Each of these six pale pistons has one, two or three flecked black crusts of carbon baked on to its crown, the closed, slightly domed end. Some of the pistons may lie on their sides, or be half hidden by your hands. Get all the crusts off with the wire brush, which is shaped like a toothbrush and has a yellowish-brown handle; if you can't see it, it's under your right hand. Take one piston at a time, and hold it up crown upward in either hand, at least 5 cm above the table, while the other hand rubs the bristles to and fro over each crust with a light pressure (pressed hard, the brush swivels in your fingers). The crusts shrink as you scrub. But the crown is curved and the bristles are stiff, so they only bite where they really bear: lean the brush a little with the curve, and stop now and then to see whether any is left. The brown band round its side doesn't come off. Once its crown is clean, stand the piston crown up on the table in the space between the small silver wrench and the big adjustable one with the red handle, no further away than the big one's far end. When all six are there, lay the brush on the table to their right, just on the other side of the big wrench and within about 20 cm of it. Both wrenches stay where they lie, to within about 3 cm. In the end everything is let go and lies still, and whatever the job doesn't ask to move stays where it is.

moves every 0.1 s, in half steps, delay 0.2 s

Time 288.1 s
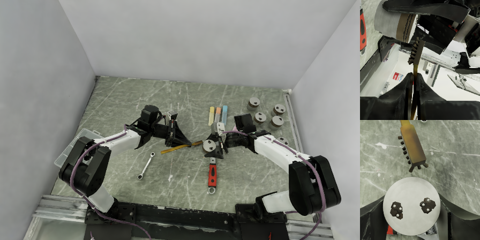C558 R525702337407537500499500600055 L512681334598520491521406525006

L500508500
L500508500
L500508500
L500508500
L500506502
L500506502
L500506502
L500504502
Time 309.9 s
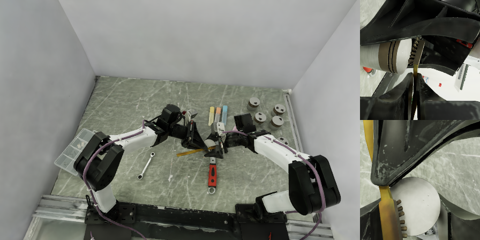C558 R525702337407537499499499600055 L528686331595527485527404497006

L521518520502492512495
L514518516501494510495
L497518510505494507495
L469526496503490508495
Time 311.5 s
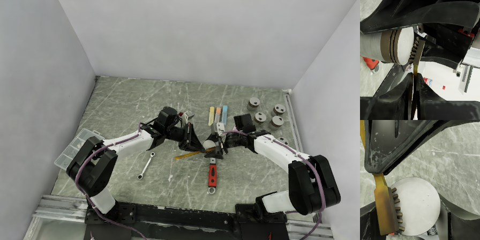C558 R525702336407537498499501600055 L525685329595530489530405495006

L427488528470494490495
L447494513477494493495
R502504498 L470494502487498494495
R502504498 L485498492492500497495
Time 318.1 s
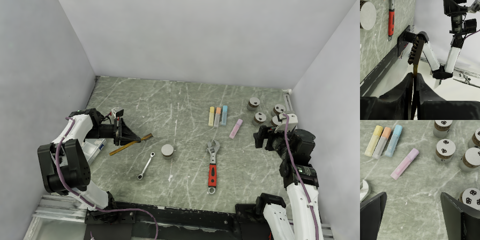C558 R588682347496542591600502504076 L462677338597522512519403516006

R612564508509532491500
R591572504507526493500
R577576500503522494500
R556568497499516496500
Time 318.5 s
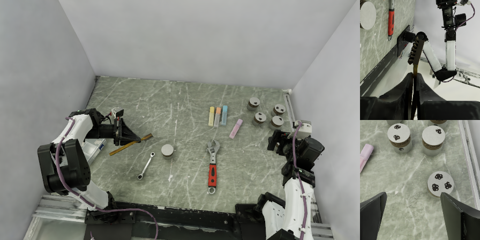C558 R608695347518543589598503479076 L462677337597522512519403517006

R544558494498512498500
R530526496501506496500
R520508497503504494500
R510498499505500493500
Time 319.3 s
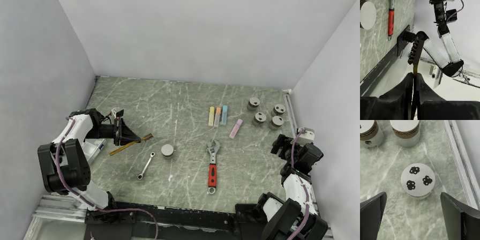C558 R617708347527544586595503469076 L462677337597522512519403517006

R499504494
hold
R496498501
R498496502
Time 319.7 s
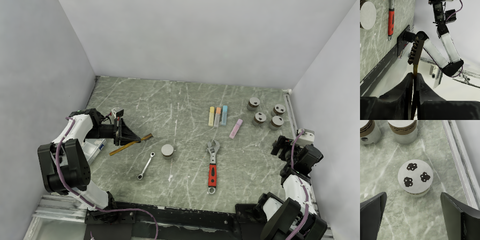C558 R617709346527545585595503468076 L462677337597522512519403517006

hold
hold
hold
hold
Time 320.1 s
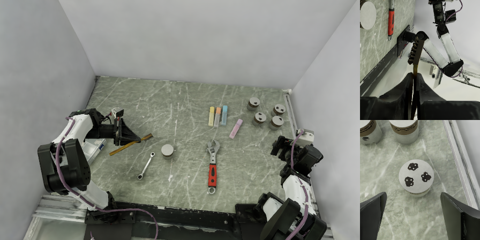C558 R617709346527544586595502469076 L462677337597522512519403517006

R508498515503500496500
R516498530507502493500
R519508538507502493500
R519520538505502495500
R515522538
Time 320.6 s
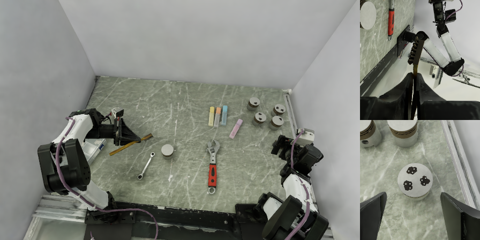C558 R618709347527543586595502469076 L462677337597522512519403517006

R513524537504502498500
R510524533
R510522531502502500500
R510520527
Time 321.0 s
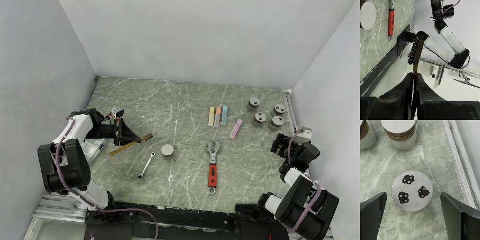C558 R620714352527543586595501470076 L462677337597522512519403517006

R508518527
R505514524502504500500
R505512522
R504510516
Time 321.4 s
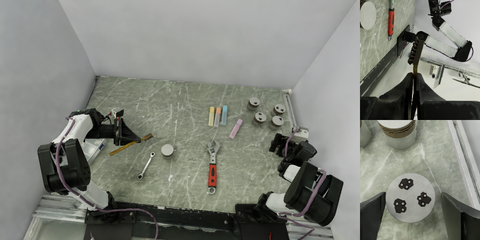C558 R621719354526544586596501471076 L462677337597522512519403517006

R504512512
R503510510500504502500
R499510506
R499510504
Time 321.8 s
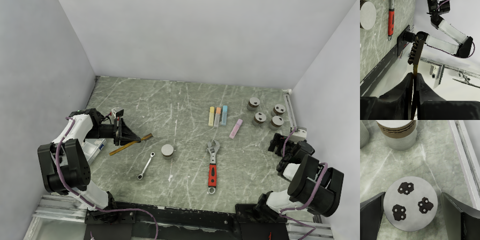C558 R621721356526543586596500471076 L462677338597522512519403517006

R499510504
R496510502
R496510502
R496510502
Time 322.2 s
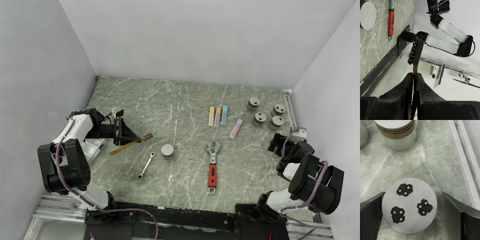C558 R622722356526543586596500471076 L462677338597522512519403517006

R496510501499502504500
R496510501499502504500
R498504500
R500502500500502502460
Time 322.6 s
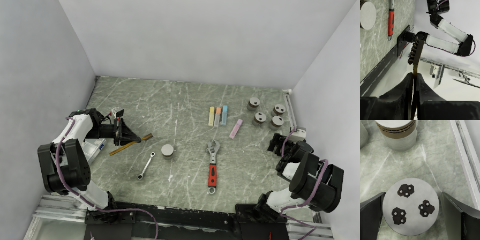C558 R621722357526544586596501471076 L462677338597522512519403517006

R500500500500502502460
R500502498500500502460
R500502498498500500460
R500502498498500500460
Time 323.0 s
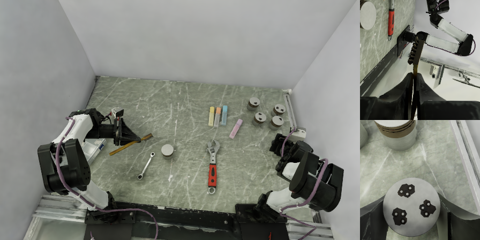C558 R621723357527544586595502470055 L462677338597522512519403517006

R500502498498500500460
R489498495494494503490
R479494493491490507490
R456480490493476505490
R434466490496462502490
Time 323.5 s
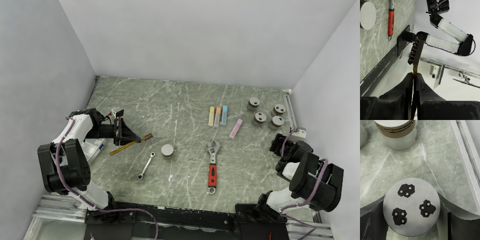C558 R621723356527544586595502469055 L462677338597522512519403517006

R410460489502446502490
R392460488506434499490
R379468483506428499490
R368478479504424499490
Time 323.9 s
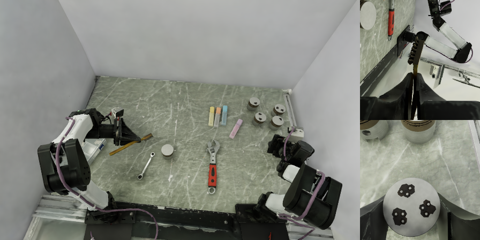C558 R613719354514546587598504482055 L462677338597522512519403517006

R368480477504422499490
R368476475506422499490
R372474474508422501490
R372470476510424501490
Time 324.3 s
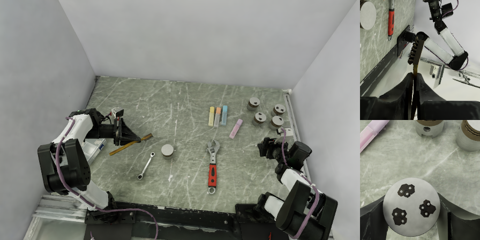C558 R597716351486545588599505513055 L462677338597522512519403517006

R374464478510424501490
R376458480514424500490
R381448483516424500490 L500502514500498500495
R383444485518424500490 L497504527500494500495
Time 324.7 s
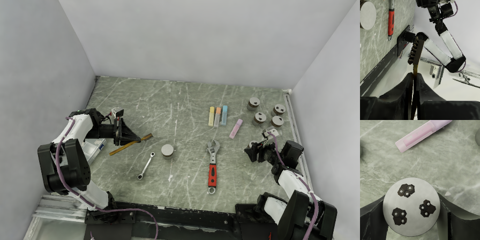C558 R579715347457545578589507545055 L462677338597522512519403517006

R383446483516424502490 L528502527500496502495
R382452479515424504490 L557500523502502502495
R382460475511426505490 L612492506504510501495
R383460471509426507490 L650484491506516499495
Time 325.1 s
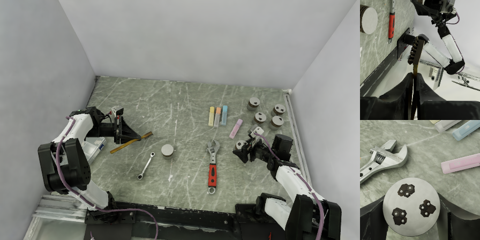C558 R562711345433543561569504572055 L463678340597522513520404518006

R383458471511426507490 L667482482506516497495
R385456470509426509490 L668480490507516495495
R386456472509428509490 L663490497505512495495
R388456472507428509490 L661496497505512495495
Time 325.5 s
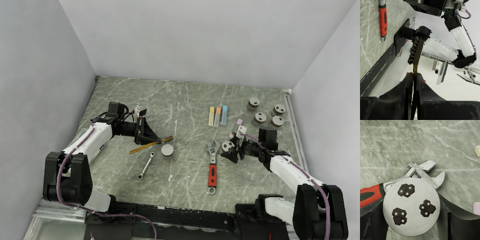C558 R545709341417542536541503591055 L485677335597523499523404514006

R406456478507440511490 L628520504500508498495
R425458483506452511490 L596532512498502498495
R456464484504470512490 L551516524504494498495
R474470485502480512490 L528494527509492495495
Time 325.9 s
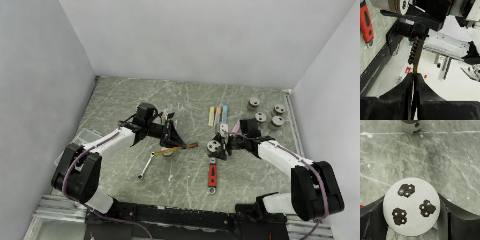C558 R530706339410542510511501599055 L508680330596523486525404514006

R486472486502486512490 L515480520513494492495
R488472487502488512490 L512480515513496492495
R489472489500488512490 L509482511511498494495
R489472489500488512490 L509486509511498494495
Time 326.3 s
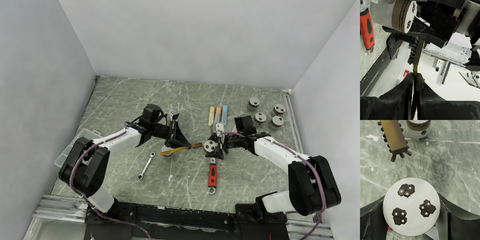C558 R527706338409542505505500600055 L512683333596524488526405516006

R489472491499490510490 L507488507510498497495
R491478493501492508490 L507490505508498497495
R495488495499496506490 L502492502
R497496494 L500494500
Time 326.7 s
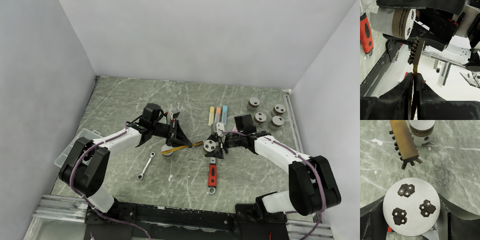C558 R526703338408539502502499600055 L513682334597523489524404513006

L498494498
L498496498
L498496498
L498496498
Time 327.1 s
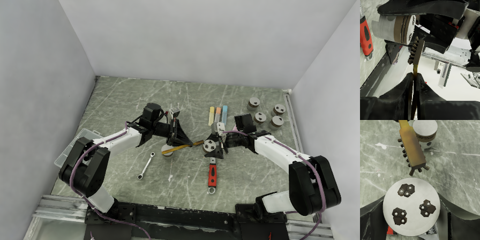C558 R525702337407537500500500600055 L513682334597523490524404512006

L498496498
hold
hold
hold
hold
